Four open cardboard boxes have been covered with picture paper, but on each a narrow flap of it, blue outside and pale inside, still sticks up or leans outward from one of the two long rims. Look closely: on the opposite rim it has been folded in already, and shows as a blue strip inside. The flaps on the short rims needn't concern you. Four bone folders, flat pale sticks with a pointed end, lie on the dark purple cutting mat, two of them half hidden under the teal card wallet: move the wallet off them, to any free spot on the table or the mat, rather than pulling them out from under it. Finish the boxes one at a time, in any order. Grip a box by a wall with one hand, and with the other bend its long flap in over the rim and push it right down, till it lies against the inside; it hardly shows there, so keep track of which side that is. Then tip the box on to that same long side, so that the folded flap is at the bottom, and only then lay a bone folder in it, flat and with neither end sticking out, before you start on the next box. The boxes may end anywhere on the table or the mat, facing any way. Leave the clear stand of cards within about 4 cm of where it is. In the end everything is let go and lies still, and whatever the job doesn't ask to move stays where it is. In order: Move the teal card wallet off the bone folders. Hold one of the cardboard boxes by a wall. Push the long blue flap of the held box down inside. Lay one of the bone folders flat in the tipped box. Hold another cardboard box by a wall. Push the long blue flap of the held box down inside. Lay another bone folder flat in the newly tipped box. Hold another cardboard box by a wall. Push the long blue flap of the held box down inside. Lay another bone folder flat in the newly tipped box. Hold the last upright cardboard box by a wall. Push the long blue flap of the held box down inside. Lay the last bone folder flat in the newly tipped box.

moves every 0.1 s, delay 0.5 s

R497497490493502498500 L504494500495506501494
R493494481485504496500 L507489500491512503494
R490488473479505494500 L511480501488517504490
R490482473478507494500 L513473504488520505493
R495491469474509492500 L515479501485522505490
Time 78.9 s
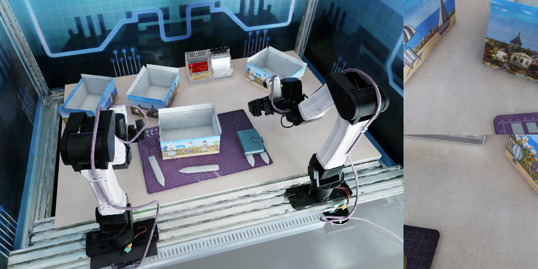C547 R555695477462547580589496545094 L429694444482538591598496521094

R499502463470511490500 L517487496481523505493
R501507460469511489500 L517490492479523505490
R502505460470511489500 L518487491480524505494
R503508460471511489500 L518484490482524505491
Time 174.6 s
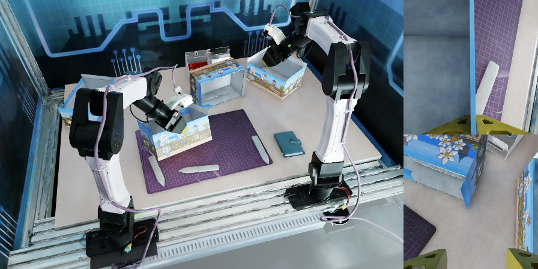C547 R559664497450578538562501579040 L486683423565576502551458425002

R519506525501502502500 L495470539507478492500
R507507516 L493469542506476491500
R498508509 L490468546506473490500
R495508508 L488467548507472489500
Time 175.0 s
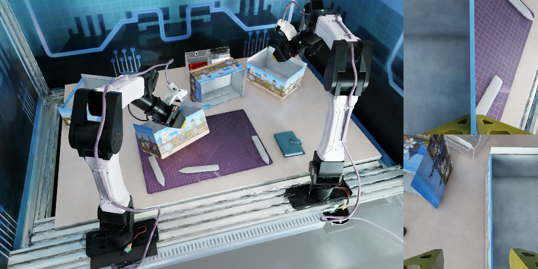C547 R570664505452576544567500574043 L485682428566574509562452438002

R496509508 L487468549507472489500
R496510505 L486468548507472489500
R497508502 L485470548507472489500
R498502500 L483472548508471489500
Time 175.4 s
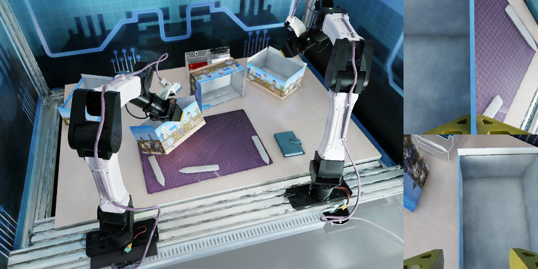C547 R578663511453574548571498571043 L482680435567572518571446455002

L480474549509471489500
L477477548509470490500
R500501498 L475478549509469490500
R500501498 L474478550510468490500
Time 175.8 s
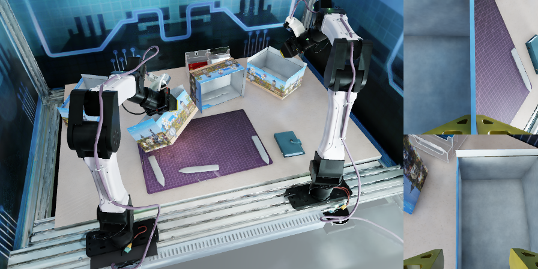C547 R577665513452574547570500571043 L478676444567567532574437476002

R500502498 L472478550511468490500
R500501498 L471479551512467490500
L470479550512467490500
L469478549513466490500
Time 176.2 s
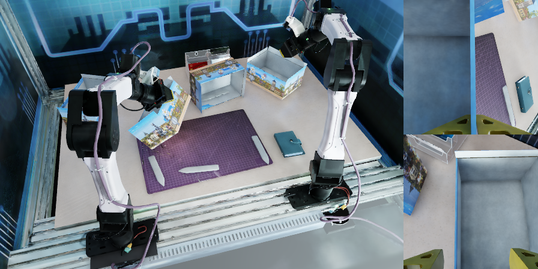C547 R577665513452574547570499572043 L474673453564561547570429495002

L468476548515466490500
L467474548517466490500
L467473547518465490500
L467471546519465490500
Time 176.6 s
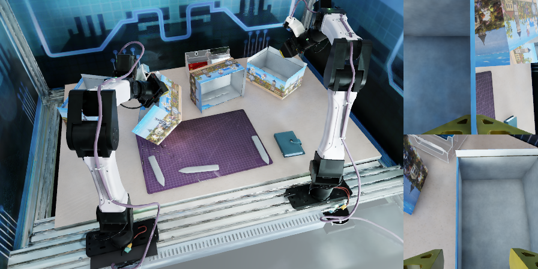C547 R577665513452574547570500572043 L468672462556555561562423513002

L469469543521465490500
L471468541522466491500
L477467532521473493500
L481468529520474494500
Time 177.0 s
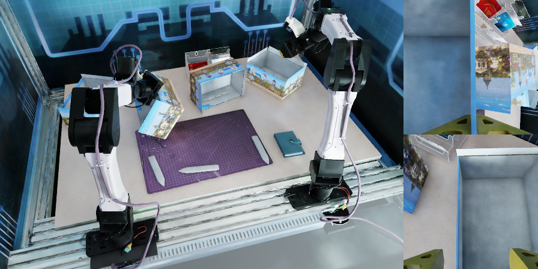C547 R577665513452574547570500572043 L462674471544551574550418527002

L483468526520475494500
L483469525520476494500
L485468521519480495500
L485468519519481496500
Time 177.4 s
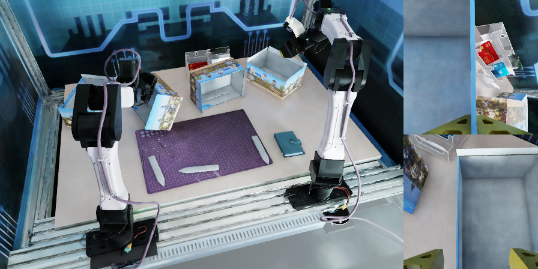C547 R577665513452574547570500572043 L455674480526544586536413534002

L485469519519481496500
L486469519519480496500
L487469519519480495500
L486468518518480495500
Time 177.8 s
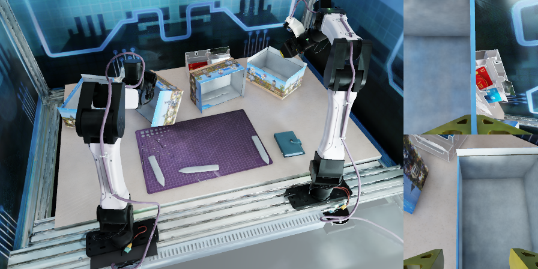C547 R577665513452574547570500572043 L452675485514539591528410534002

L487468515517483495500
L488468513516486496500
L489468510515488497500
L490468510514489497500
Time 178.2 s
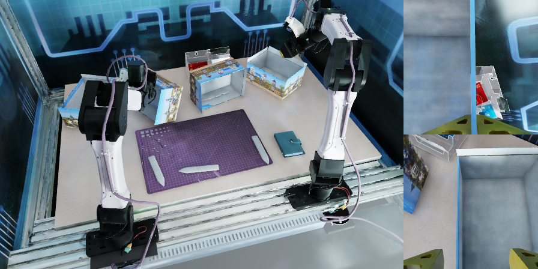C547 R577665513452574547570500572043 L450675488505535594523408533002

L491468509514490497500
L491468509514490498500
L492468509514491498500
L493469508513493499500
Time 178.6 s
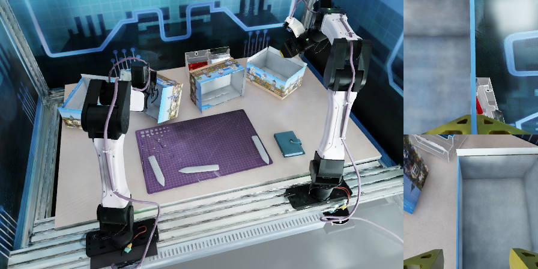C547 R577665513452574547570500572043 L449675490499532595519407532002

L495470507513495499500
L496472505511497500500
L499478504509499500500
L501484502506500500500
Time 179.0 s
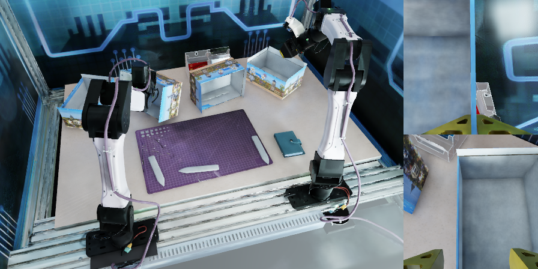C547 R577665513452574547570500572043 L448675490496531595517407531002

L502489501504501500500
L502494500
L501496500
L501498499
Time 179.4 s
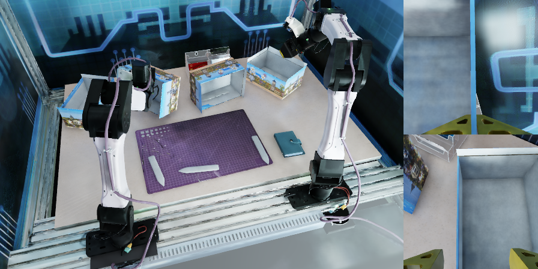C547 R577665513452574547570500572043 L447671492491525596515405526002

hold
hold
L499501506503494498500
L496503512506486496500
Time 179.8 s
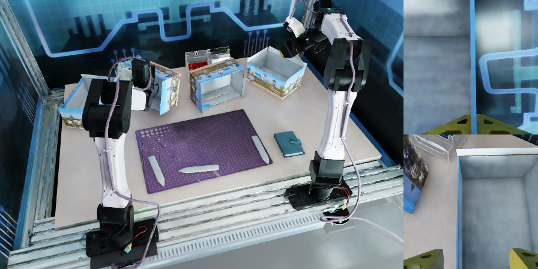C547 R577665513452574547570500572043 L447668492491520597515403522002

L495505518509480494500
L493513519510476494500
L490518517510473494500
L488518516511472494500
L488517514511473494500
L488516510510475494500
